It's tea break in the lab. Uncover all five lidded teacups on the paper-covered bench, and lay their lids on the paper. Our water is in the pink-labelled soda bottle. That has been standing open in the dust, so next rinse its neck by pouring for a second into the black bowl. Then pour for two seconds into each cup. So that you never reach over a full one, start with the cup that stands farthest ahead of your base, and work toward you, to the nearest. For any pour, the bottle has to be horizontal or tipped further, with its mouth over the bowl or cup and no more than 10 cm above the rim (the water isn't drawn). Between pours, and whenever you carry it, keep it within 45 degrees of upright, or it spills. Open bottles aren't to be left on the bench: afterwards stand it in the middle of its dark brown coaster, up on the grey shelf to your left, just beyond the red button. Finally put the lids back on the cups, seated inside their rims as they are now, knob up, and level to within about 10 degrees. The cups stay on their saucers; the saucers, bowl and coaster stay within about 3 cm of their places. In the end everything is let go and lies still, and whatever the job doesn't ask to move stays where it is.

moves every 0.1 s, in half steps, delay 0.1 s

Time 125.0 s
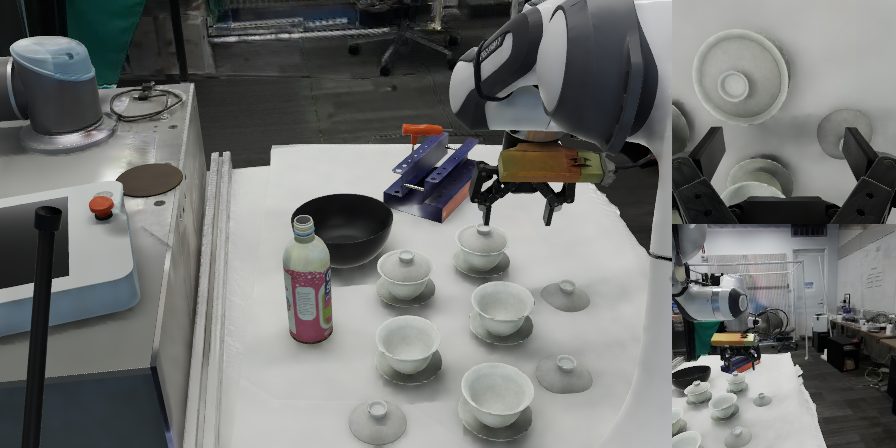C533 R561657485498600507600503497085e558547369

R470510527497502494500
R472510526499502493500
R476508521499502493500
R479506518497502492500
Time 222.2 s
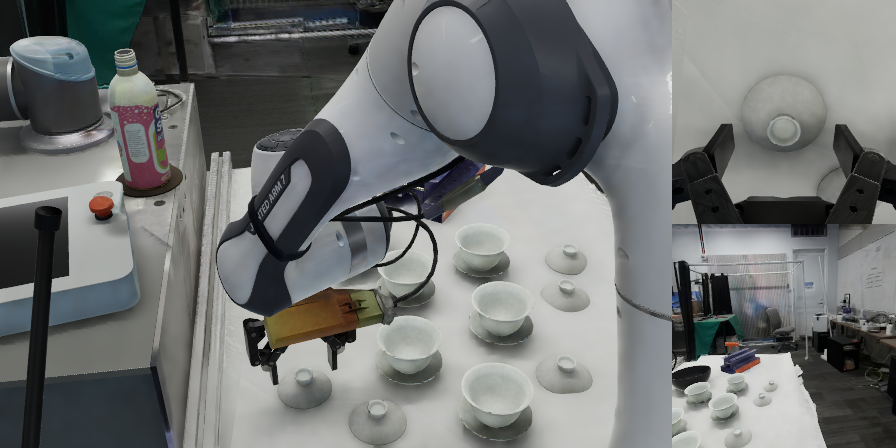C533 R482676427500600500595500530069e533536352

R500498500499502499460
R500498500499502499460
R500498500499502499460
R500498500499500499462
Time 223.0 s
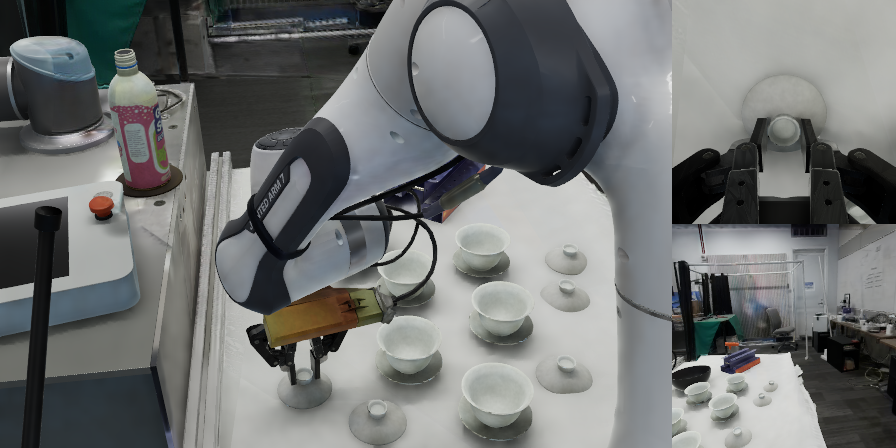C533 R482676427500600500595500530025e533536352

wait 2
R501486501
R503474506
R513456530500502500490
R527440552
R538438572503504500490
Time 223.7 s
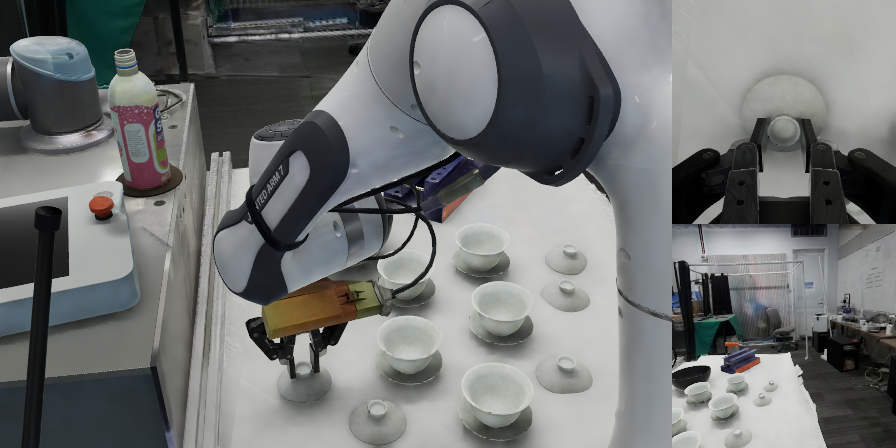C533 R482673429500600499596500529025e533536351

R546444582501506501490
R541458575500506500490
R541466572500506500490
R540470576500508500490
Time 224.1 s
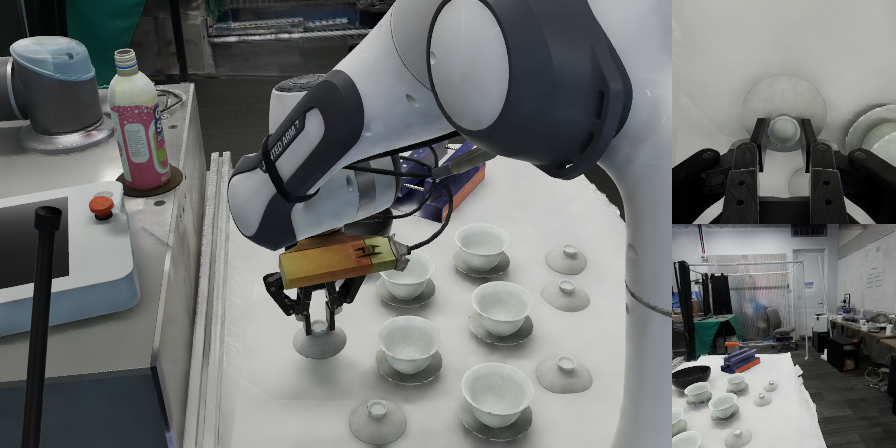C533 R488664440500600500597500525025e536535352

R536478572500506500490
R541480575500508500490
R547482578500508500490
R544484572499508499490
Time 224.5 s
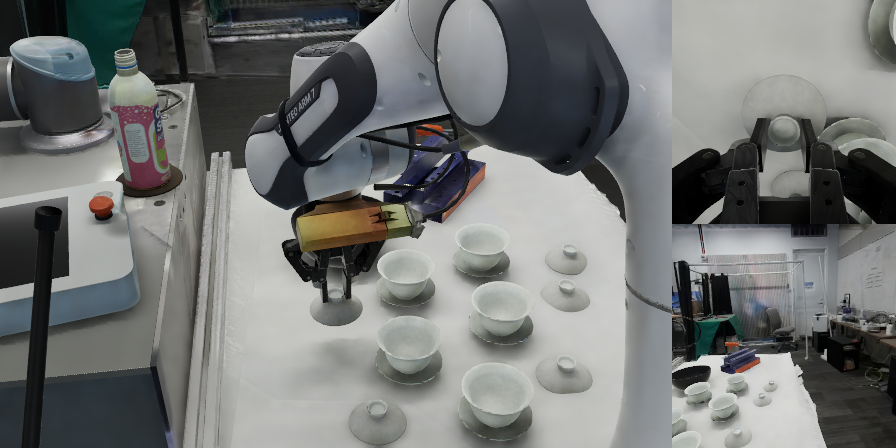C533 R494658450500600500598500521025e537536354

R551482573497508500490
R555480572499508501490
R554482568500508500490
R560484568500508500490
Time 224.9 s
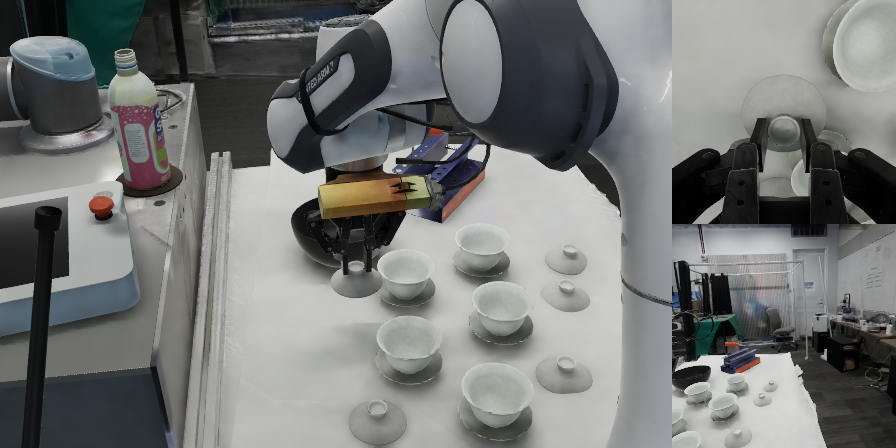C533 R502654459500600500599500515025e539538357

R564484566500508500490
R560486562
R564498563500504500490
R562508562500504500490
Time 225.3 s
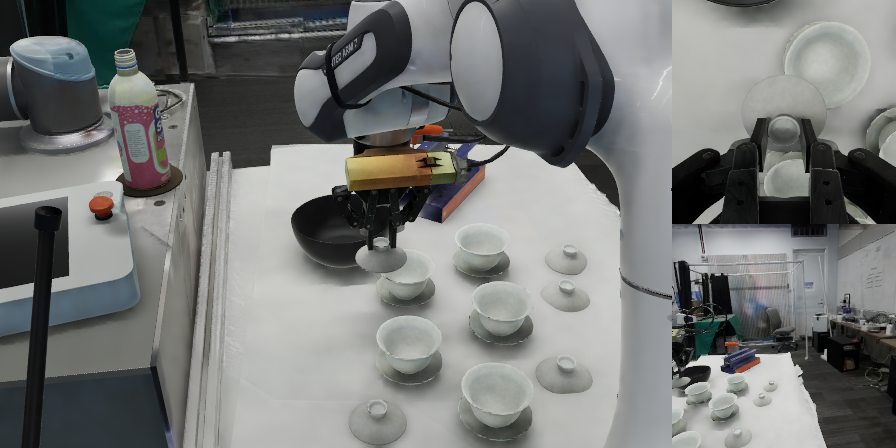C533 R511650467500600500599500511025e541539360

R547516549
R534534539
R521544530
R517550525
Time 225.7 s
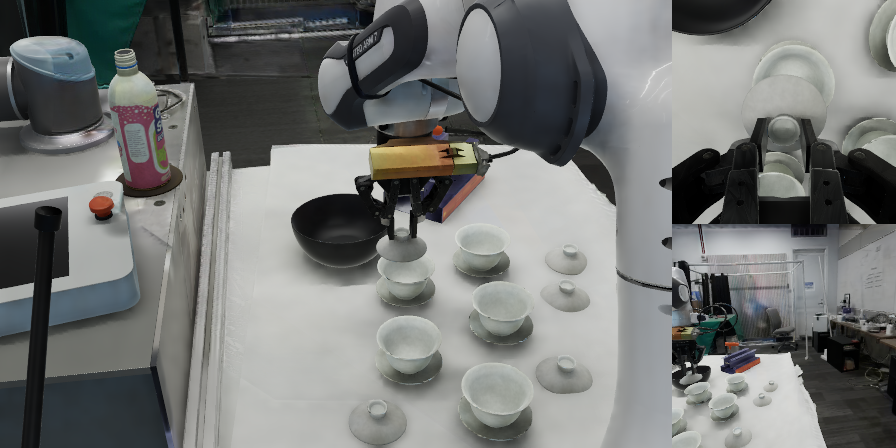C533 R518651472500600500600500509025e542542363

R513542524
R510538524
R507532524
R506530523
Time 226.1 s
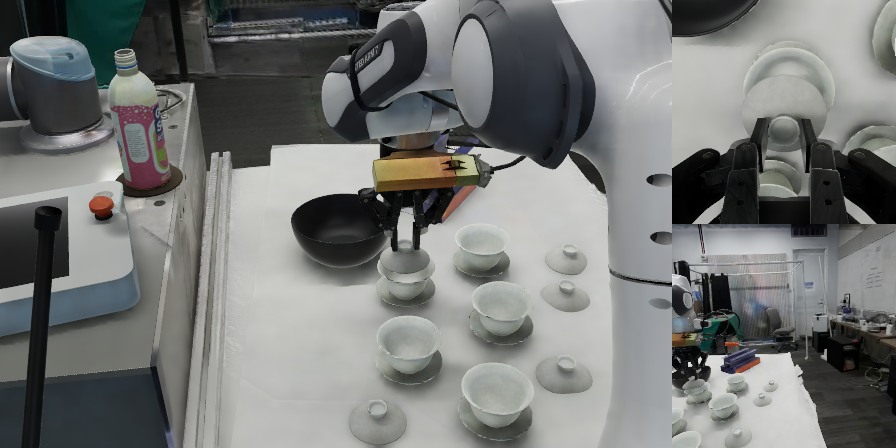C533 R519656472500600498600500509025e542544366

R507530521
R507530521
R507530521
R509528520
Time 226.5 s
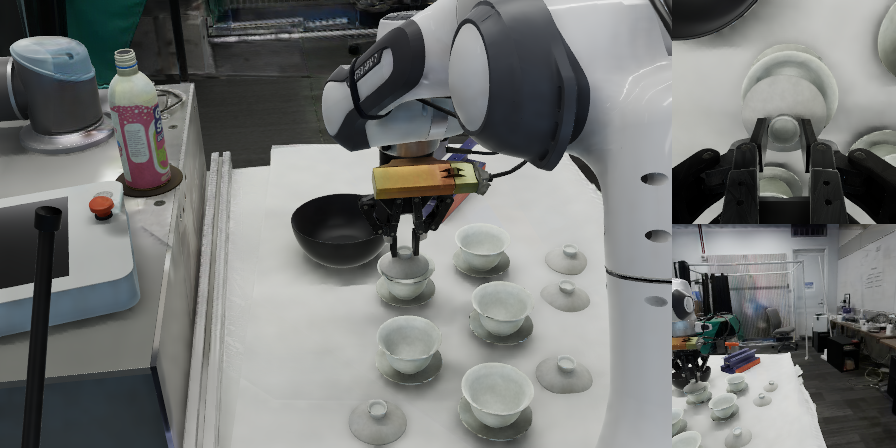C533 R519659473500600498600500509025e542545367

R509522520
R507516518
R507512518
R507510518
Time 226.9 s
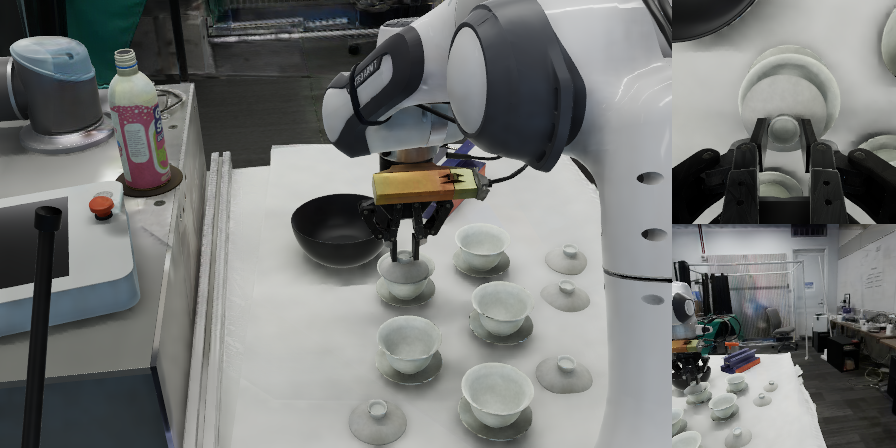C533 R519661473500600498600500509025e542546368

R507510518
R507510518
R507510516
R504508510
R501504507
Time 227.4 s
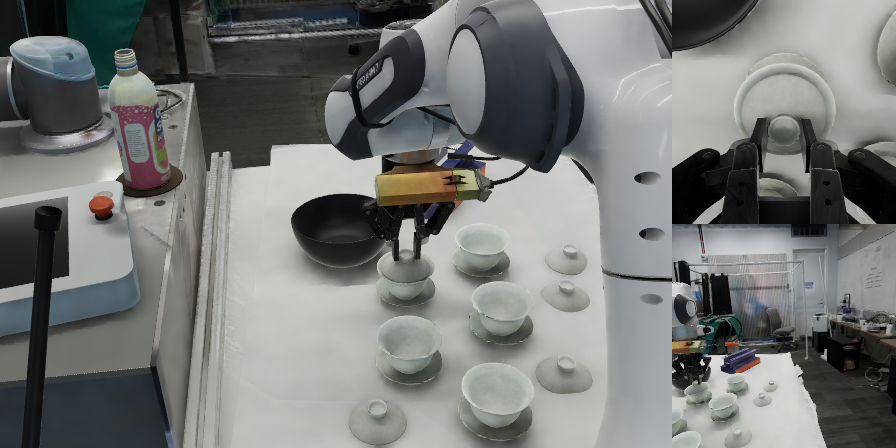C533 R520662475500600500600500509025e542546368

hold
hold
hold
hold
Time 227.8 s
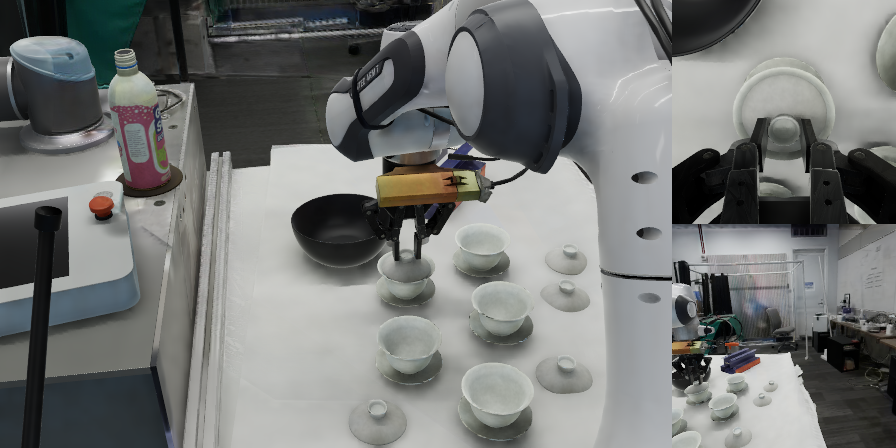C533 R520662475500600500600500509025e542547369

hold
R500498497500500500540
R500498497500500500540
R501486499499500499540
R503474497499500499540
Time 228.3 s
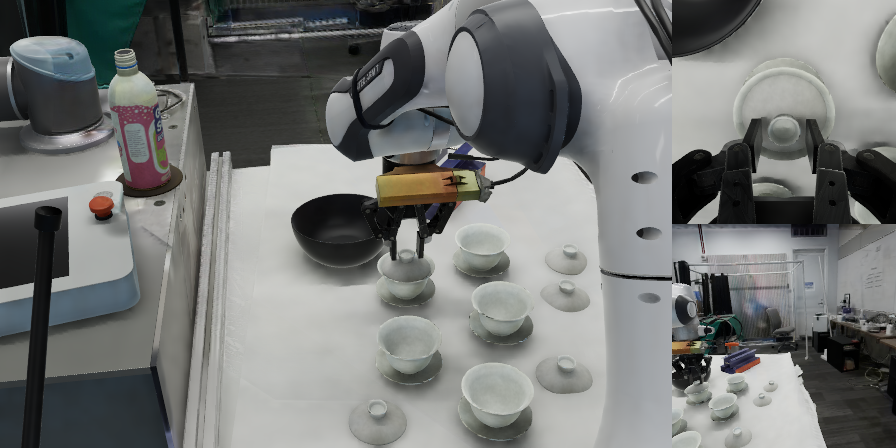C533 R520662476500600500600500509038e542547369

R521462501499500499540
R538456501499502499535
R566462504497504500527
R585472505497506500519
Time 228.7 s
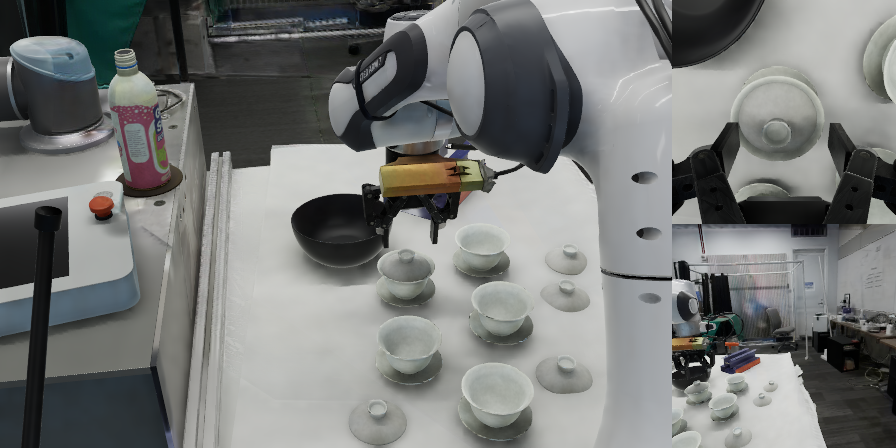C533 R522659478500600502600500509070e543547368

R585482503497506500510
R586494504497506500500
R583500504497508500500
R583504510499508501500
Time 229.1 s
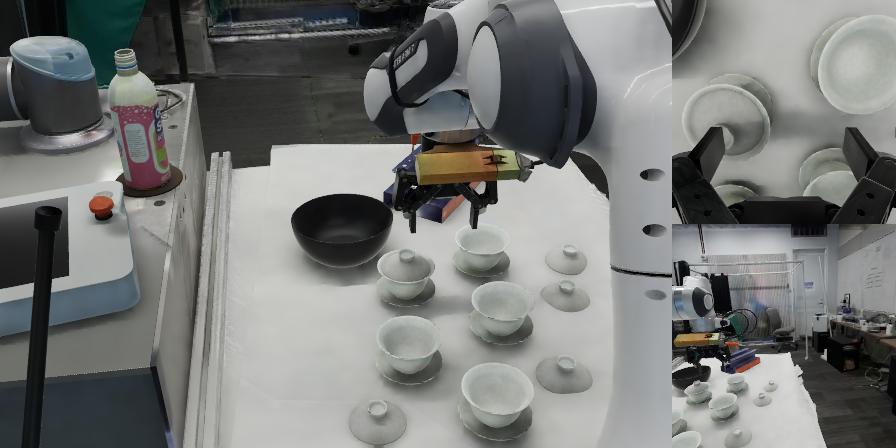C533 R535657481500600503600499506085e546546369

R586508512500510500500
R589514518500510500500
R588516522501512501500
R586518527503512500500
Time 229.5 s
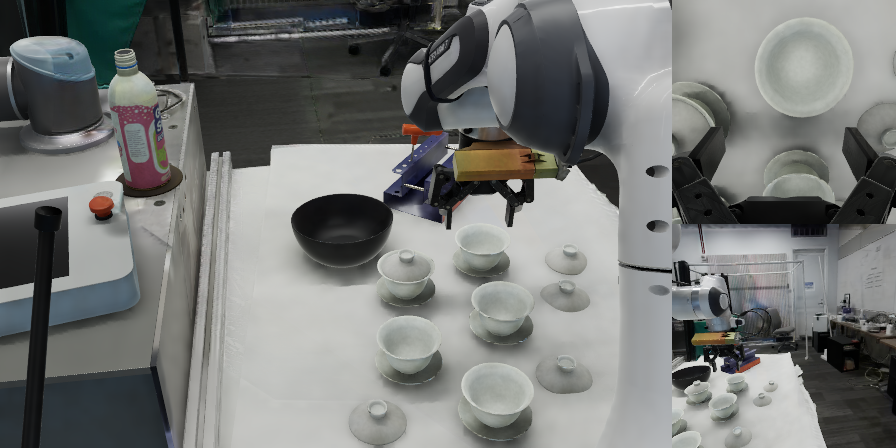C533 R549657483501600503600499500085e550547370

R588520531503512500500
R588520531503510500500
R588520531504510501500
R589520532504510501500
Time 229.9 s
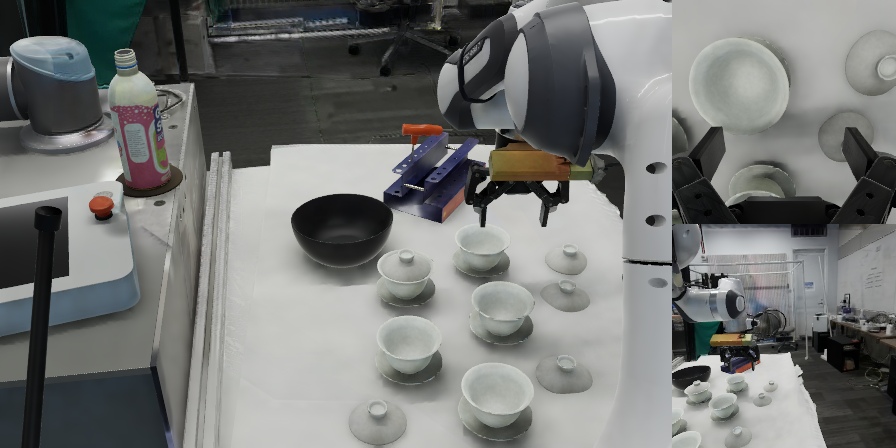C533 R563659486501600504600499494085e554550372

R588520531504510501500
R586526532503510500500
R582532531503508500500
R568532528503506500500
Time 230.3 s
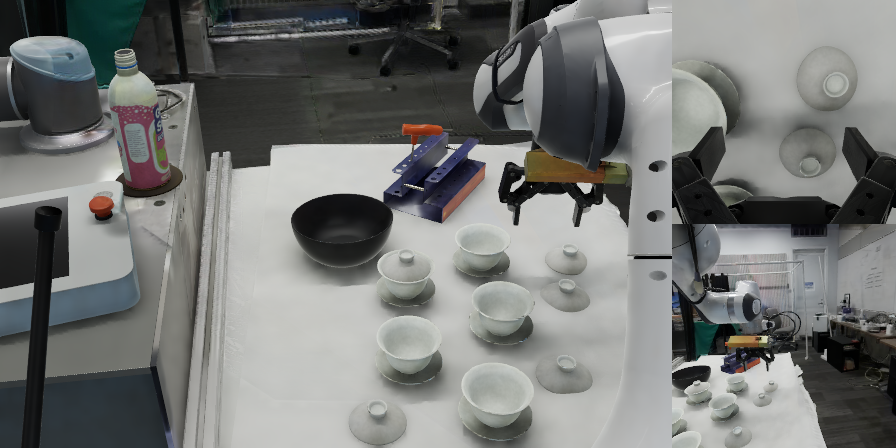C533 R577662490501600506599499489085e558554375

R554540525
R541542521
R530540518500504500500
R524536515
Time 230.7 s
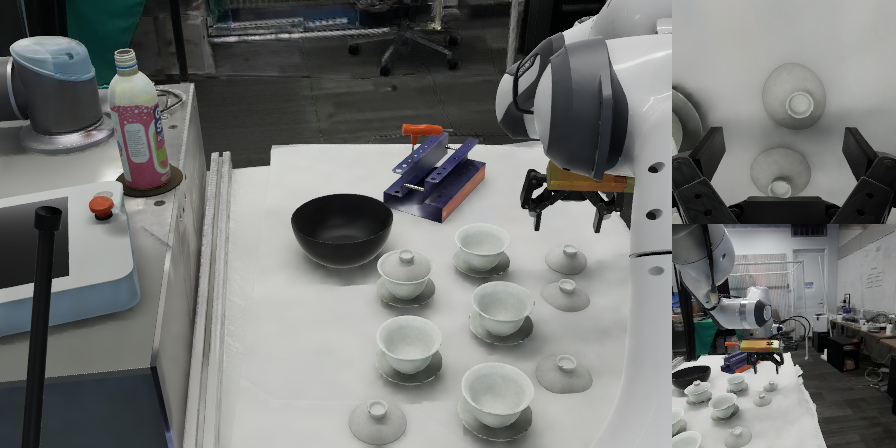C533 R585667492501600507599499487085e562559378

R518530513
R513526510
R510524507
R509522506
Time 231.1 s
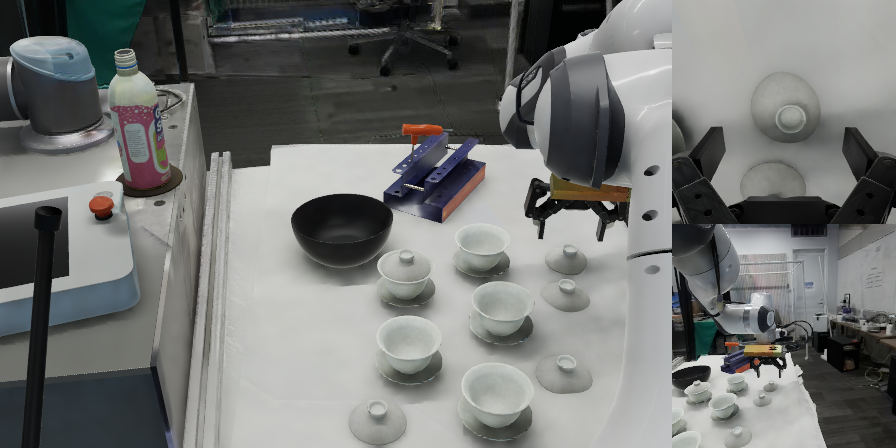C533 R587672493502600506599499486085e563562380

R509522506
R509522506
R507516504
R507510504
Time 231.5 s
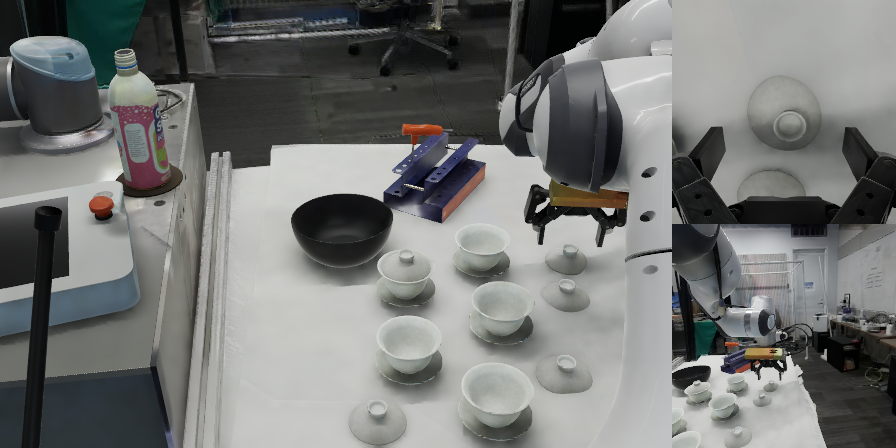C533 R587675494502600506599499486085e563564381

R506504503
R506502503
R506502503
R506502503
R504502501
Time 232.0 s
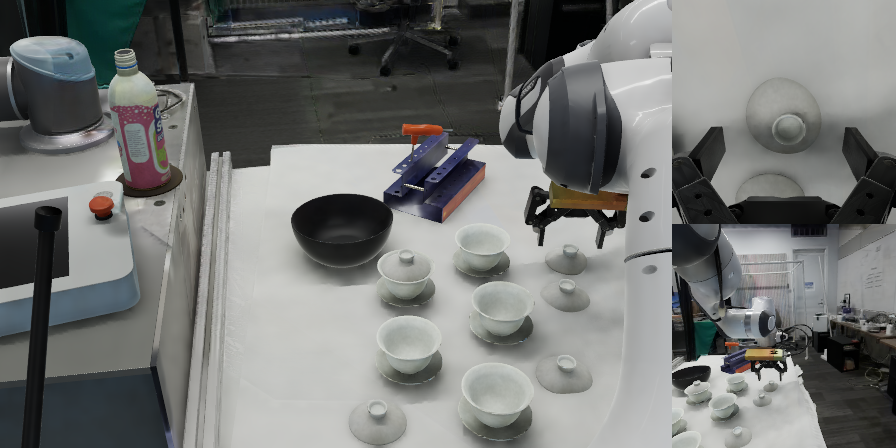C533 R588675494502600506599499486085e563564382

R503502503
hold
hold
R496502501
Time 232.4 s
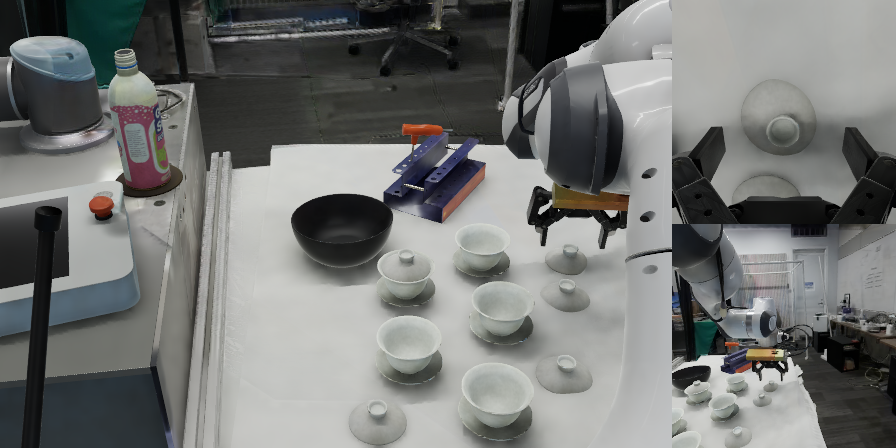C533 R589675494502600506599499486085e563565382

hold
hold
hold
hold
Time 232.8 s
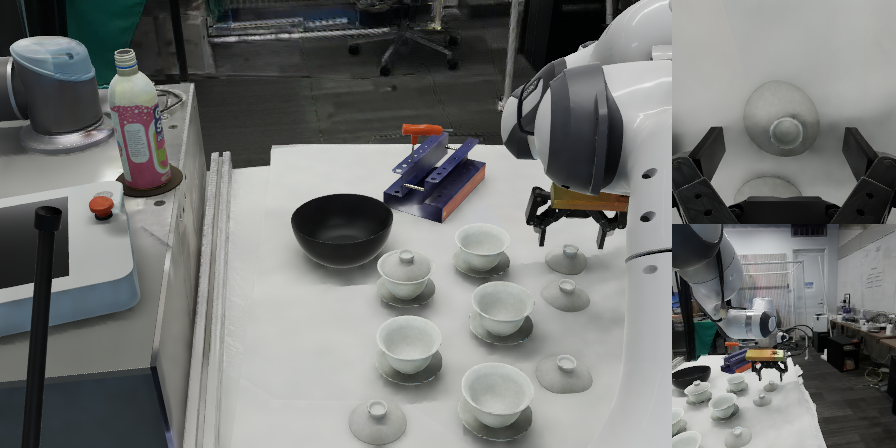C533 R588676494501600507599499486085e563565382

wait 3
R501498499500500500460
R501498499500500500460
R501498499500500500460
R501498499500500500460
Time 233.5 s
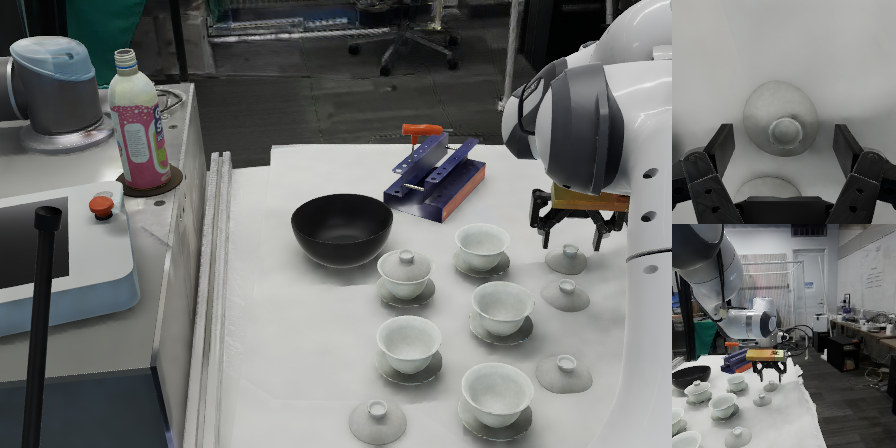C533 R588676494501600507599500486069e563565382

R500498500500500500460
R500498500500500500460
R500498500500500500460
R500500500500500500462
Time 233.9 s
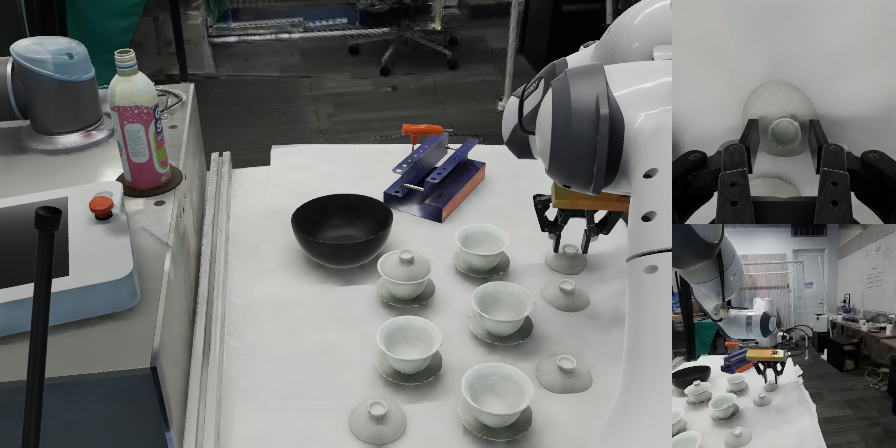C533 R588676494501600507599500486034e564565382

R500500500500500500471
R500500497500500500475
R500500497500500500475
R500486497500500500475
R500472497
R497442497500498500490
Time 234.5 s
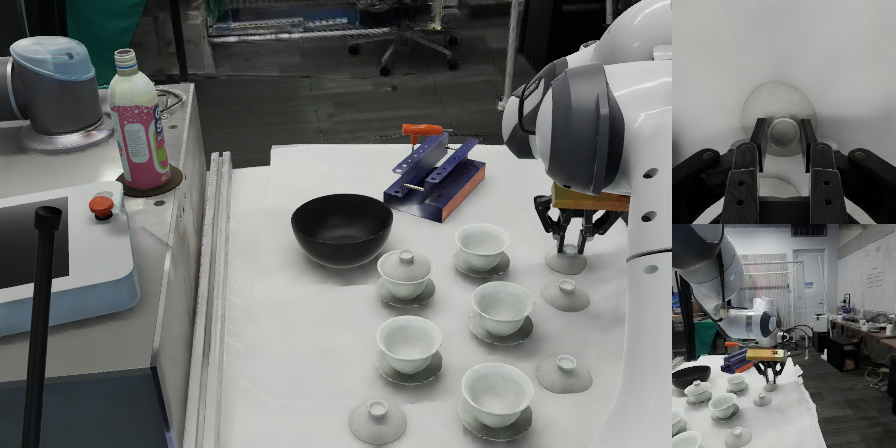C533 R588675495501600507599500486025e564565382

R496414496
R482396490497494500490
R470390485497494500490
R450404479494492500490
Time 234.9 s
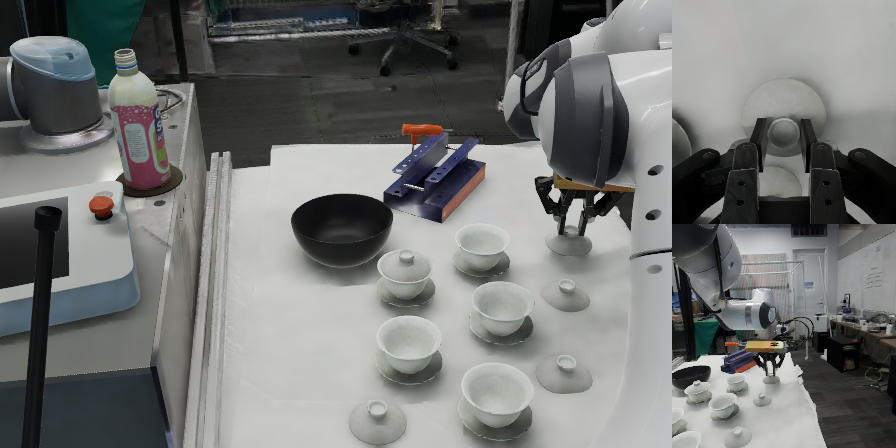C533 R587666497501600509599500487025e563562380

R436422476496492499490
R421448472494490497490
R411466471493490496490
R432482466493494496490
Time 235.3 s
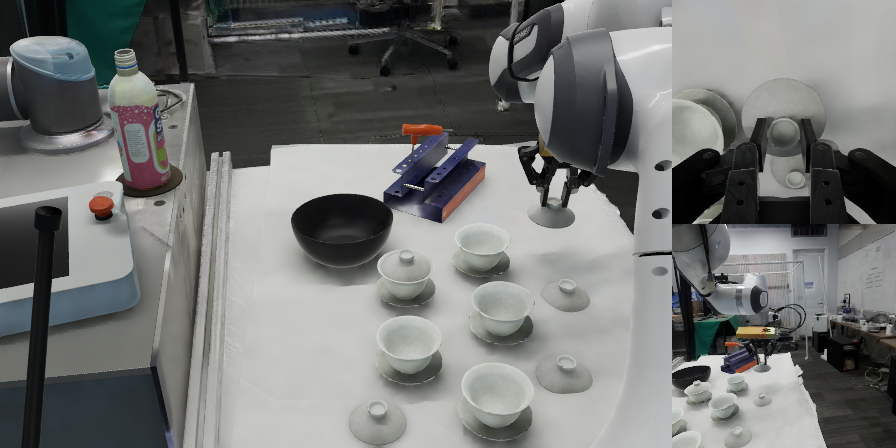C533 R578654497498599510600502492025e561556377

R432490463493496493490
R431494462493496493490
R438494463494498494490
R432498466496498493490
